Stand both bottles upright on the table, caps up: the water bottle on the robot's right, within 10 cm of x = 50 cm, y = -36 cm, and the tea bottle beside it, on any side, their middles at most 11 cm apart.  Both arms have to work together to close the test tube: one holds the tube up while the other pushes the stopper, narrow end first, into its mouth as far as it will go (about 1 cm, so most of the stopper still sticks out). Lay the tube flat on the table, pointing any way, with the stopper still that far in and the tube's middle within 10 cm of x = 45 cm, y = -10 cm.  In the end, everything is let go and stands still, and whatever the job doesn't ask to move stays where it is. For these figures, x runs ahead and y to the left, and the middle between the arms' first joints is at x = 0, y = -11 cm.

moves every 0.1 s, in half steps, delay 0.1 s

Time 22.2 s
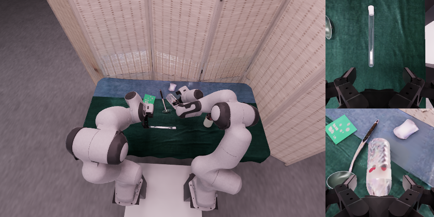C559 R532790446468583547582500557085e583668342 L477779390525597498494500400085e443648299

hold
hold
hold
hold
hold
R498512502
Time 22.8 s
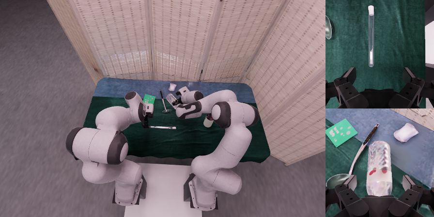C559 R532790446467582547583500556085e584671345 L477779390525597498494500400085e443648299

R494524506
R489552515
R485572523
R487576523
R489564523
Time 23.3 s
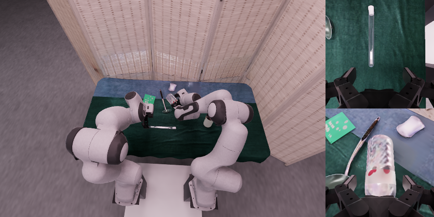C559 R529805449467582547583501556085e581677352 L477779390525597498494500400085e443648299

R495536516
R497522510
R500508504502498498460
R502504502502498498460
R500502502500500500460
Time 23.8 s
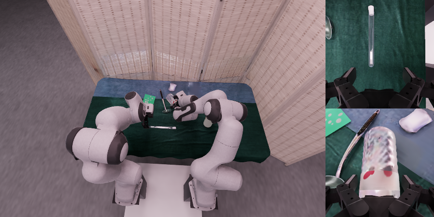C559 R528809451467582547582500557072e580682356 L477779390525597498494500400085e443648299

R500502500500500500460
R500492500500500500460
R500484500500500500460
R513464489492500494460
R527446478485498489460
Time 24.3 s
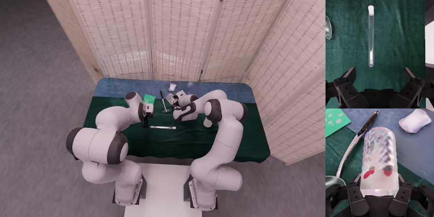C559 R529807450468583545582500557059e579679353 L477779390525597498494500400085e443648299

R552436461473498476460
R565442450464498470490
R573452444454498463490
R573454448452496463490
R573458454450496459490
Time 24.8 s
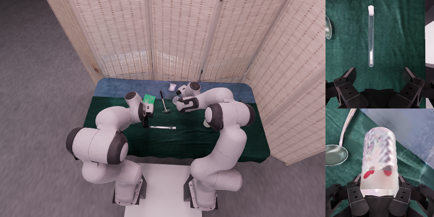C559 R546794436493599511580499560059e575666341 L477779390525597498494500400085e443648299

R574462458452496459490
R572466460449496457490
R570470462445496457490
R568476466443496453490
R568480468441496451490
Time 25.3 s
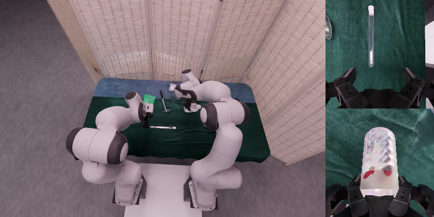C559 R565786423532588464577499564059e570670345 L477779390525597498494500400085e443648299

R559492473447496457490
R551502479454498463490
R535514490471498476490
R520520495481498485490
R504518502494498496490
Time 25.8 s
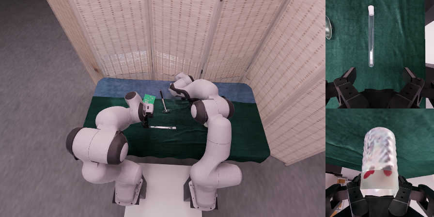C559 R576790417553559439575500566059e565687360 L477779390525597498494500400085e443648299

R504512500
R502508504
R502506502
R502506502
R502506502
R502506502
R502506502
R502506502
R502506502
R502506502
R502506502
R502506502500500500527
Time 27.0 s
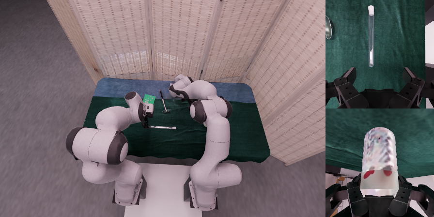C559 R576792417554557438575500566059e564689361 L477779390525597498494500400085e443648299

R502506502500500500527
R502506502500500500527
R500502502500498500520
R490490509500498500512
R487484513
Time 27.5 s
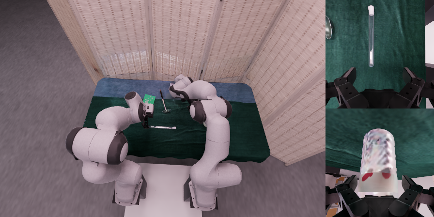C559 R576792418555557439575500567085e563691362 L477779390525597498494500400085e443648299

R475472525
R466466536
R457460545
R458460542
R472472532
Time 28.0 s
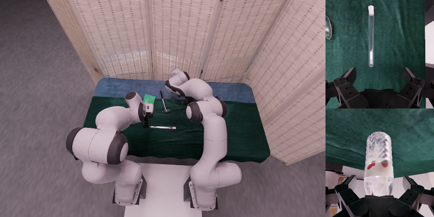C559 R568783427555557439574500567085e559695364 L477779390525597498494500400085e443648299

R483484521
R494494508
hold
hold
hold
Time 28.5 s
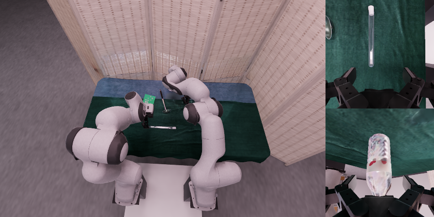C559 R566781430555557439575500567085e557700365 L477779390525597498494500400085e443648299

hold
hold
hold
hold
hold
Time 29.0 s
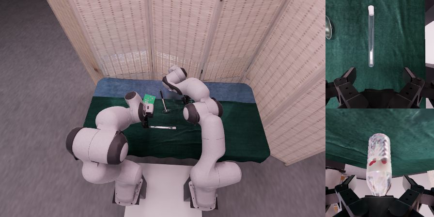C559 R566781430555557439575500567085e557700365 L477779390525597498494500400085e443648299

hold
hold
hold
hold
hold
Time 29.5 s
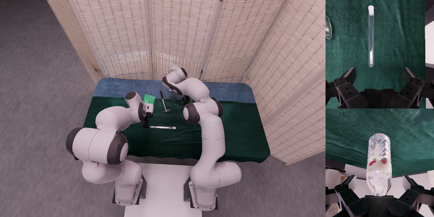C559 R566781430554557439575500567085e557700365 L477779390525597498494500400085e443648299

done
